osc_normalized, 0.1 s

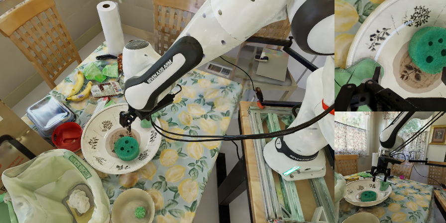R 571 -65 116, 7 18 -98, 68 71 18, 88. Camera 423 351 812, 4 -58 -82, -100 -8 0

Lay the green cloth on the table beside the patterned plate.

[-0.023, -0.088, -0.003, 0.012, -0.028, -0.038, -1.00]
